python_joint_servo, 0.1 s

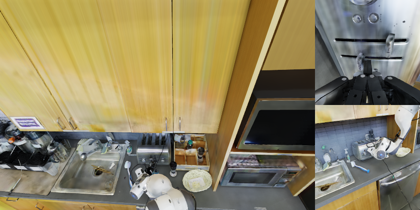R joints 5 34 22 -114 -126 119 52, 710 184 106, 90 -33 -28, 27 -8 96, 0. Camera -2 37 1286, 79 9 -61, 6 -100 -7
arm.servo_j([0.085, 0.599, 0.389, -1.997, -2.198, 2.079, 0.915])
arm.gripper.move(0.000)

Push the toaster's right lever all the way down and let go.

arm.servo_j([0.097, 0.652, 0.382, -1.987, -2.251, 2.040, 0.975])
